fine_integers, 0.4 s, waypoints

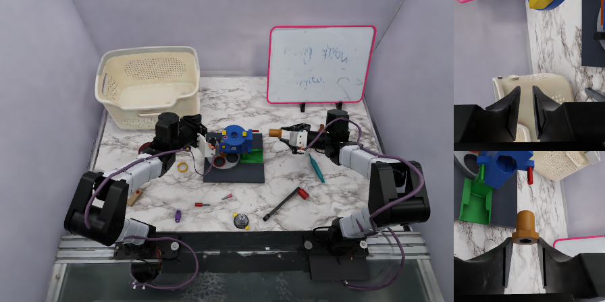R 352 -154 135, 35 89 -30, 72 -5 69, 36. L 391 135 170, 69 -64 -35, -39 9 -92, 20. Camera -168 55 940, 49 -1 -87, -1 -100 1
35235,-15439,13465,-12654,-19996,-17028,3607,39053,13503,16967,-11388,20322,-15398,1963

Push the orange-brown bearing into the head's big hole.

32595,-12741,13503,-10705,-19574,-17522,0,37602,9129,16669,-9792,22183,-16080,1942
